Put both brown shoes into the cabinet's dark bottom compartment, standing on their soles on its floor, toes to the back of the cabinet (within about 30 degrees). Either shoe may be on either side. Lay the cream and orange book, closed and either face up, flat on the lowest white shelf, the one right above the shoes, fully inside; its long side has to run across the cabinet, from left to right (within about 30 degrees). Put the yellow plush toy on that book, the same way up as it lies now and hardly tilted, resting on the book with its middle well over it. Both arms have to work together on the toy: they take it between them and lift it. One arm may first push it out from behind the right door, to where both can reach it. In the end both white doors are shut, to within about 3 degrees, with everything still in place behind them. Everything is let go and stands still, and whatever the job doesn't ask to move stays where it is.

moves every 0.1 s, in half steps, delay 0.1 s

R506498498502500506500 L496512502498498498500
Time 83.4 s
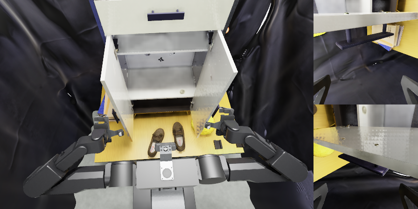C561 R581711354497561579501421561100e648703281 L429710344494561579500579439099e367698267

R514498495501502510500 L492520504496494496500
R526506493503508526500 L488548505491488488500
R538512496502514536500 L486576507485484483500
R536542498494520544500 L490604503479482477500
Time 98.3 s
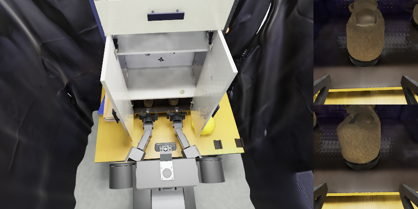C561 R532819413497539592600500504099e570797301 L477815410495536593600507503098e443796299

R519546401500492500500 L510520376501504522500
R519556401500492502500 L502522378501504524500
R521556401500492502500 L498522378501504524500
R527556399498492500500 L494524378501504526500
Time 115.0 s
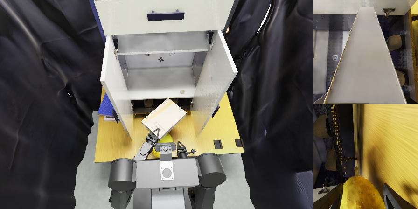C561 R536843355476523594505597477056e569792248 L500764360554504584498600497043e432795265

R511492511 L512468623504508498490
R508492508 L506476624504508500490e493494644
R504494504e518500507 L506476626504508500490e485482639
R504496504e518500507 L506480626506510502490
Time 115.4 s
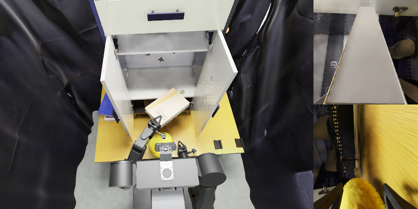C561 R538843356477523595505597478056e570792248 L503761381560503580499600497043e434796289

L505484628504510502490
L510488623502508500490
L512486621502508498490e494458612
L513488607502508498490e495460596
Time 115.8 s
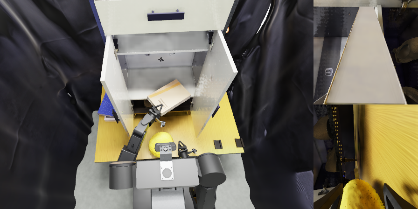C561 R538843356476523594506597478056e572792249 L505762402566502575500600497043e433792308

L509496597504506504490
L498510576
L497516562
L502510542
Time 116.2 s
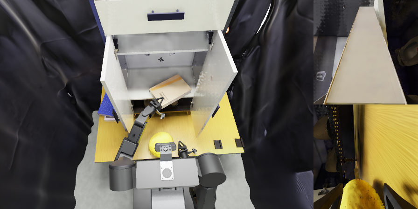C561 R538843356476523594506597478056e572792249 L506766414568502573499600498043e433788317

L502512534
L501516524
Re512500505 L499520520
Re512500505 L499518518e495492512
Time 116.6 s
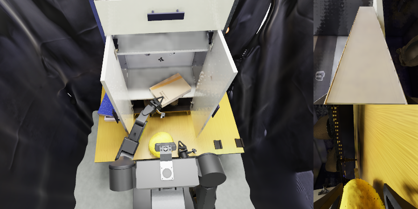C561 R538843356477523595504597478056e572792249 L507768416569500573500600501043e434788318

L499518516e493492512
R504500500 L495516516
R504500498 L493514516
L493512516
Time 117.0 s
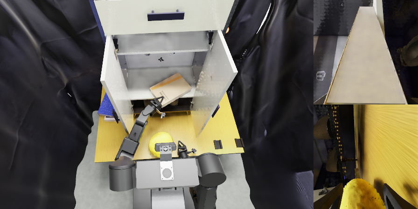C561 R538842356476523594505597478056e573792250 L507768416568499573500600501043e433787319

L493512516
L493512516
L493512516
L491512514
L494512508
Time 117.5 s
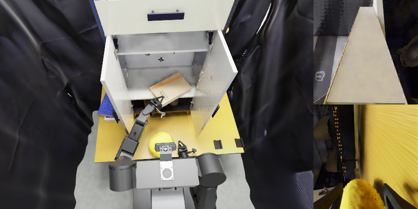C561 R538842356476523594505597478056e573792250 L507768417568499573500600501043e433787319

L496510504
L498508504
L498508502
L498508502
L498508500
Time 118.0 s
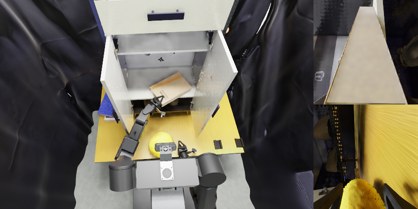C561 R538842356476523594505597478056e573792250 L507768418568500573500600501043e433787320

L500508500
L500506500498500500526
L500506500498500500526
L498506500500500500523
L502492496
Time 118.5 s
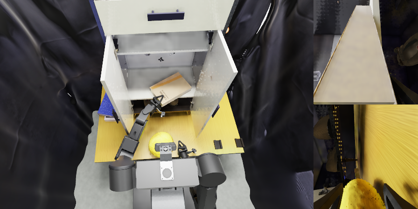C561 R538842356476523594505597478056e573792250 L507770418568502573499600499067e433787320

L502494496
L502496496
L500494496
L502496494500498500500
L504496492500496500500
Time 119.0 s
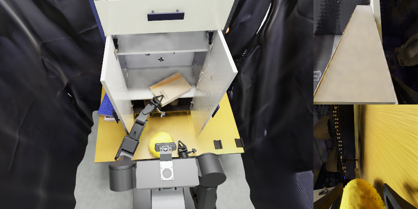C561 R538842356476523594505597478056e573792250 L507769418568501574500600499067e434787319

L513494483502488500500
L518502471500478500500
L539502450498474496500
L549498440500470496500
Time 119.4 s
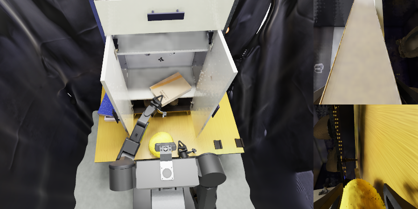C561 R538842356476523594505597478056e573792250 L506770416553502585497600499067e439790315

L553490437502468494500
L551490439502468494500
L547490442498470496500e558516469
L543492448496470498500e549508480
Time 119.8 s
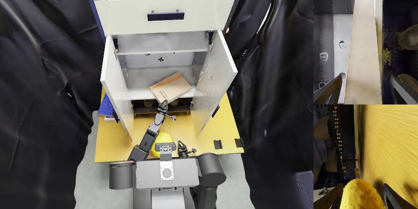C561 R538842356476523594505597478056e573792250 L514769406528502596499600498067e452795307

L536474460498482500500
L532472468492488498500
L513460487492492498500
L502456500492498498500e504486542
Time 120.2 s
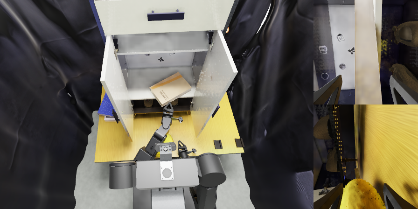C561 R538842356476523594505597478056e573792250 L519766401517508598497600492067e459795308

L483460521496498498500e475480557
L468452540506500504500
L462476546
L455494550
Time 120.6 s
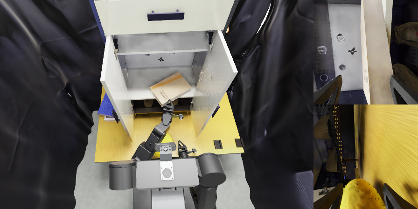C561 R538842356476523594505597478056e573792250 L516760405518511598498599489067e457792315

L451498558e448476545
L449504561e442474547
L440504567502494508500
L445508563498494504500
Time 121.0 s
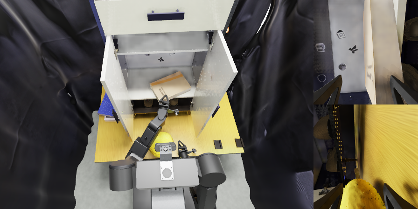C561 R538842356476523594505597478056e573792250 L509759415519510598498600490067e450789322

L447510561
L443510563e452472536
L441512563498496504500e450470533
L441512561500494508500
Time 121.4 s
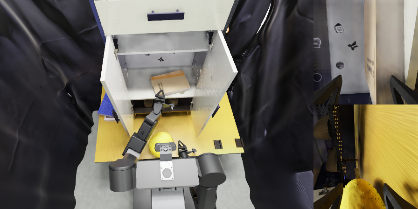C561 R538842356476523594505597478056e573792250 L502759425520509598499600490067e445785327

L451514552498494504500
L458514546496496504500
L464512532496496504500
L469510522496494504500
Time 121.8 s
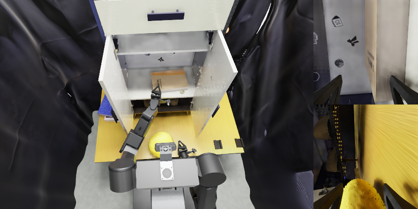C561 R538842356476523594505597478056e573792250 L498759430519509598499600491067e441783330

L500500500500500500500
L500500500
hold
L494496502
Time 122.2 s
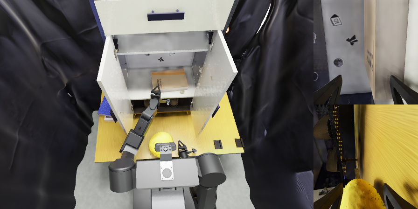C561 R538842356476523594505597478056e573792250 L498759431519510598499600490067e441782330

hold
hold
L501502490498498502489
L505502480498498502489
L512498461502500496494
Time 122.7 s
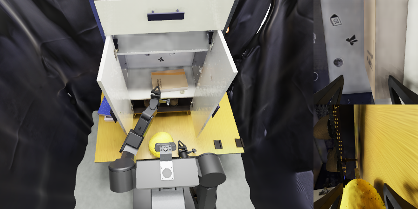C561 R538842356476523594505597478056e573792250 L497759430518510598498600490055e441784328

L517508441500502492500
L516534423499500478500
L512540417502498466500
L504564416498498452500e510554386
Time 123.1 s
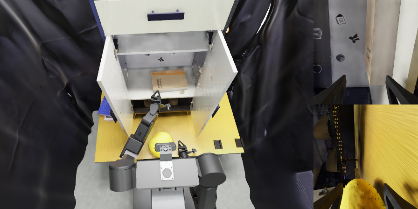C561 R538842356476523594505597478056e573792250 L499762418518505598511599493055e442789317

L494572422499498442500e510548380
L478580429497496442500
L474588429493496440500
L470586430491496439500
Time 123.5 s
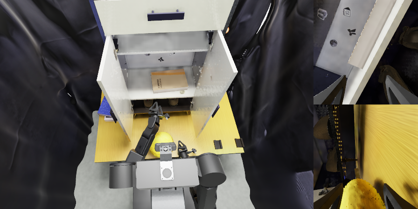C561 R538842356476523594505597478056e573792250 L496774403517495598553585495055e445797295

L471586432489498437500e513512395
L461584436489496439500e501504406
L463584436489500443500
L455584436487500443500
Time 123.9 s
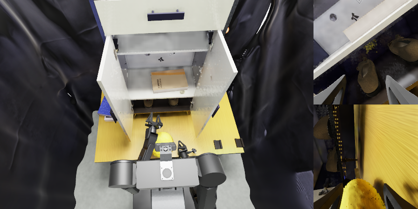C561 R538842356476523594505597478056e573792250 L490786390515491598587549491055e448799275

L451582437485498443500
L451578441485498445500
L453574444487500445500e477486437
L455574446487500445500e475484443
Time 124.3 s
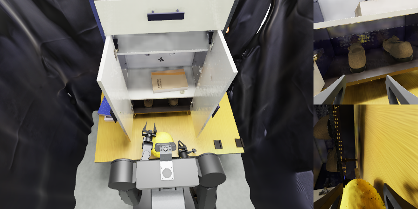C561 R538842356476523594505597478056e573792250 L481798379511491599599503489055e447798260

L457576446485500449500
L459576448483496443500
L465574448483498445500
L466576452481496445500
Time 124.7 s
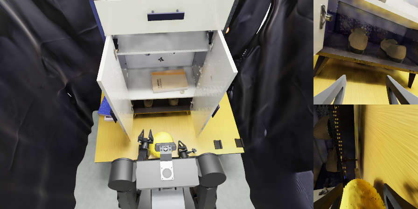C561 R538842356476523594505597478056e573792250 L475810370509495599591459490055e445795251

L468576452481496445500
L474574455481496447500
L476576455479496447500
L480576457477496445500
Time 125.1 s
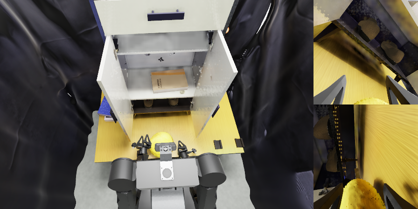C561 R538842356476523594505597478056e573792250 L470821363506503600564423498055e445793246

L486578459475496445500
L494576462475496447500
L500574464475498447500
L506566466476498453500
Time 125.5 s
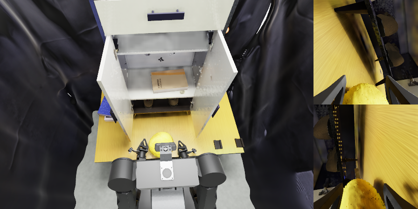C561 R538842356476523594505597478056e573792250 L468834357509515598527404512055e445792244

L510558470480498459500
L511542477486498469500
L509532480489498483500
L505520486493498490500e496498498
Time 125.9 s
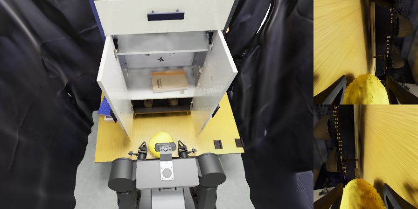C561 R538842356476523594505597478056e573792250 L469841354512521597506402521055e446792243

L505514488496498496500e494498498
L503510490
L503510490
L500508492
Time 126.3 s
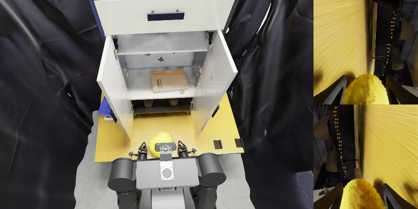C561 R538842356476523594505597478056e573792250 L469841354511522597503402522055e446792243

L500508492
L500508492
L500506494
L498504496
hold
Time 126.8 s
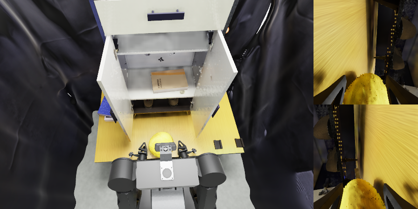C561 R538842356476523594505597478056e573792250 L469842353512523597503403523055e446792243

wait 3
R494500502 L504502498
R490500503 L508502500
R476502505 L520502501
R462502506 L530500504
R448502507 L542498506
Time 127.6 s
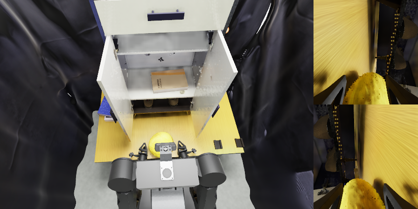C561 R536842357476523595507597478056e572792250 L470843352511524596505403523055e447792243

R442500505 L552496509
R444504501 L556494511e519508515
R448508497e485508513 L551494513e513508519
R454508498e493506516 L543494512
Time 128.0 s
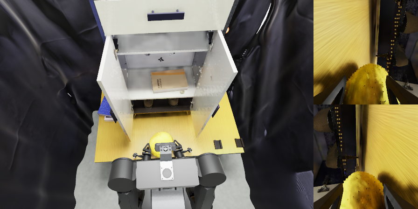C561 R529841358479522595506598479056e568793251 L478844351509525596504403524055e449793244

R452506496500492502500 L541490516
R462498496500494502500 L543478518504504496500
R468488498498494502500 L545470520504504494500
R470466500500494504500 L543450520504504494500e500502506
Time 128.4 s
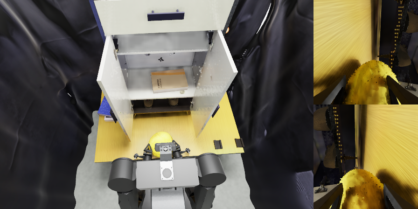C561 R526843358479524595507597477056e568794252 L478845351508526596506403526056e449793244

R474444501502496504500 L543432520504504494500e496500500
R476422505504496506500e511492485 L543408524508508492500
R474412507506494506500e513492487 L539398520508504492500
R473398517506492506500 L541386526508504492500
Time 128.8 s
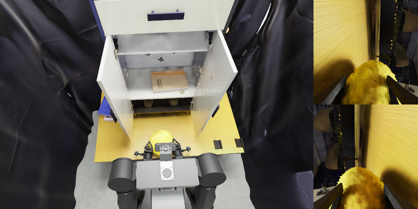C561 R527833359479525594508597476056e570793250 L480835354508528596506404527056e448792243

R477392521504496506500 L540378534510504491500
R480376531508496506500 L542364546512504491500e511510519
R482370539508496506500 L543358550510504491500e512514533
R484364545510496509500 L547348556512506491500
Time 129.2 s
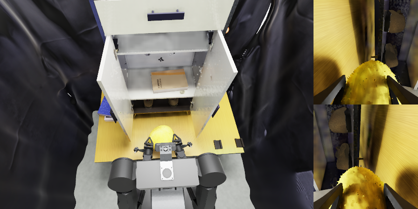C561 R528817364479529593509596473056e571793251 L481820358507531595507405531056e449793244

R481356551512496509500 L543340564516506491500
R481354553512496509500e487524563 L545338566517506489500
R481358549511496511500e484524575 L543344560515506489500
R477360549509494510500 L539342562515506489500e525528607
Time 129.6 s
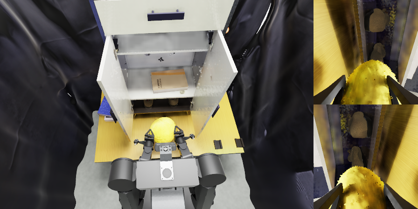C561 R530795373480528594509596474056e570796261 L483798369507530595507405530056e451796255

R475362549510494509500 L539346560514506491500e522524625
R473362553511494511500 L535344564516508491500
R469368554509494512500 L531352564514506491500
R471372557509494510500 L531354566515506489500
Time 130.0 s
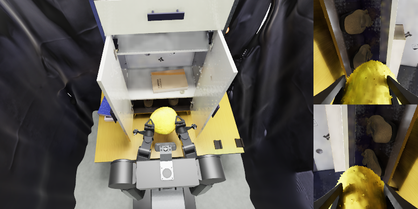C561 R530774384480527594510596474057e566799283 L484777380507530595507405530056e455799277

R467374556507494510500 L527358565514506491500
R465388548507492510500 L525370557512506491500e526474648
R464400542507492510500e468472621 L526384547512506491500e521468631
R465436526504490508500e478476581 L526412533510510495500
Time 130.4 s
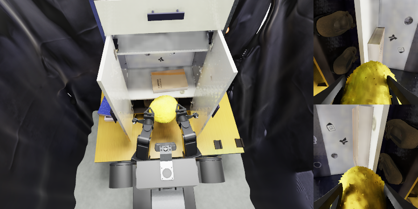C561 R530754395481525595507597476057e561797308 L483758391505528596505404528057e459797301

R467454516504490506500 L531434520508510492500
R472482505500492504500 L534458508506510492500
R472492501500492506500 L532468502506510492500
R472494499500492506500 L532472500506510492500
